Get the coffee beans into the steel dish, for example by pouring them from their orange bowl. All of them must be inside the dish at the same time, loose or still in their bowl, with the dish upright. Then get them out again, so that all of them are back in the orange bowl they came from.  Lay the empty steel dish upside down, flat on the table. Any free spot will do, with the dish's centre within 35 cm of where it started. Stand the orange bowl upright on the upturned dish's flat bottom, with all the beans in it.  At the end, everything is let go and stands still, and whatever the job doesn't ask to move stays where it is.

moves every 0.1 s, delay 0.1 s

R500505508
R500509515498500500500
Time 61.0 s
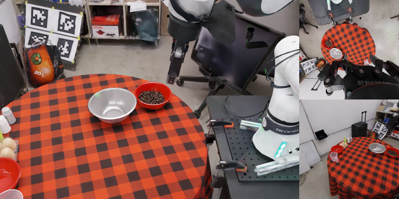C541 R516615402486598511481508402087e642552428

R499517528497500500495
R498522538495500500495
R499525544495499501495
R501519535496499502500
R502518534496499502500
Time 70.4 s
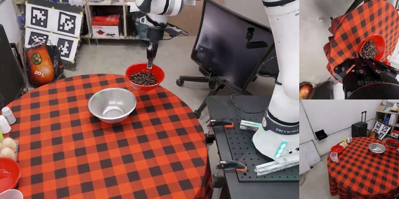C541 R500690518486591460479458412007e570567461

R475498481499501495493
R473501485500501495493
R469504486500502496493
R463506484500502496493
R469506487500502496493
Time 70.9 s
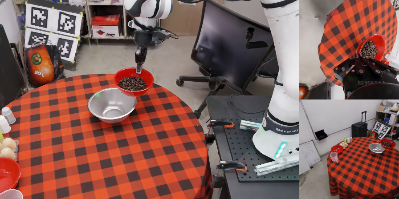C541 R489689509487590459479457412007e567568459

R468507488500502497493
R469506489500502497493
R470506490500502498493
R473505491501502497493
R476505493501502497493
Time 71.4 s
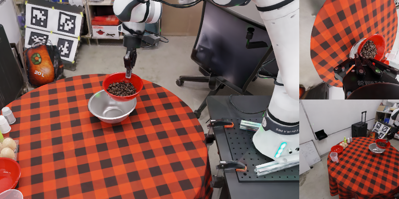C541 R479691503488590459479457412007e562572458

R480504495501502497493
R483503496500502498493
R485503497500503498493
R486503497500503498493
R487503496500502498493
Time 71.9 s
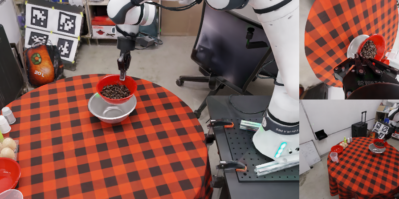C541 R473692501489590459479457412007e560574458

R487503496500502498493
R488503496500502498493
R490502497500502497493
R493502499501502497493
R494502499500502497493
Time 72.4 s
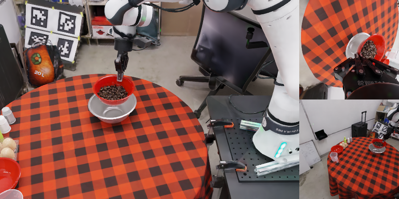C541 R471692500488590459479457412007e559575458

R496501499500502497493
R496501500500502497493
R497501499
hold
hold
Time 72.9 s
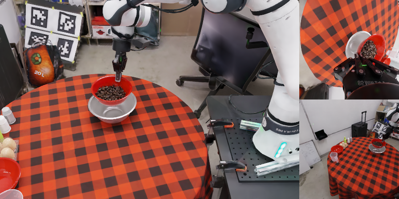C541 R469693499488591459477458412007e558576458

R503500500
R505499501
R504498501
R503498501
R502499500
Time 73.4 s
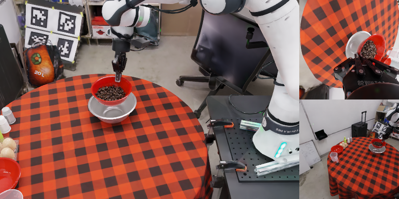C541 R469693500489591459476458413007e557577458

hold
hold
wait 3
R499507499
R498514498
R497525498
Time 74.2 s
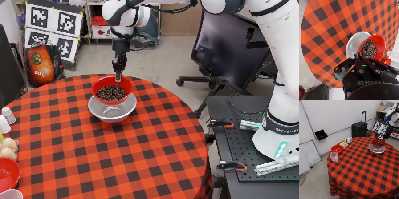C541 R469693500490591459476458412007e557577458

R496531498
R493533499
R491528501501501503493
R489523502501501504493
R489519503501501505493
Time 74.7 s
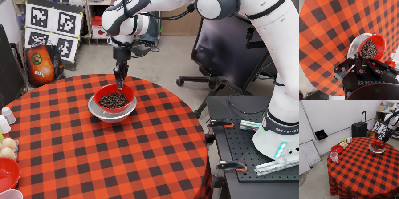C541 R471702498494591459475459413007e554581458

R489516503501501505493
R489514503500501506493
R489513503500500506493
R490511503500500506493
R490511504500500505493
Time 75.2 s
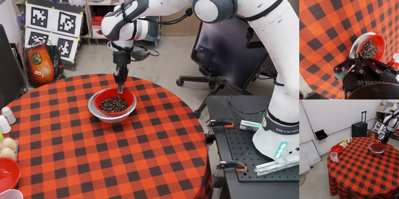C541 R471707498494591459475459412007e552583458

R490512504500501505493
R490511504500501505493
R491509503500501505493
R491507503500500505493
R491505502500500505493
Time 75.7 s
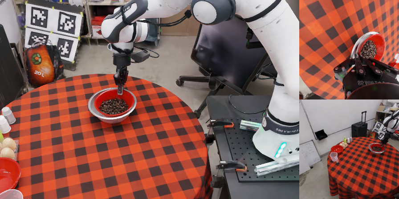C541 R470709498494591459474459412007e552584459

R491505502500500505493
R491504502500500505493
R493504502500501505493
R496503502500501503493
R498501501
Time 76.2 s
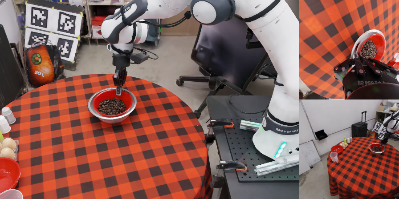C541 R468710499491591459476458412007e551585460

hold
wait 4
R501492500
R501486500
R503466499
R505448499
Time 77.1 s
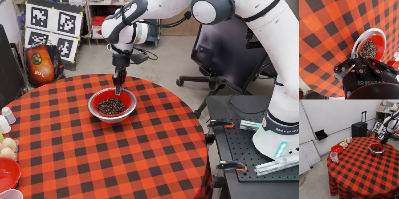C541 R467710499489591460476458412007e552584460

R524437498
R546433497499500497493
R562449495498500496493
R570466492498500495493
R571480489498500496493
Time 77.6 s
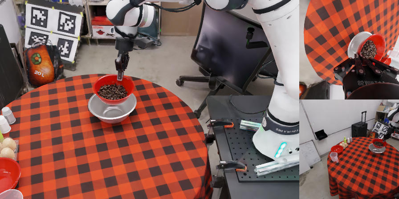C541 R473692502486591461477459412007e560574458

R557489487498499496493
R555493489499499497493
R555494492
R559495495
R550494496
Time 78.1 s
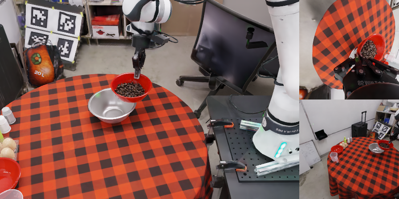C541 R490689500488590459476457413007e570565456

R551495496
R552496496
R556498496
R547497496
R546504496
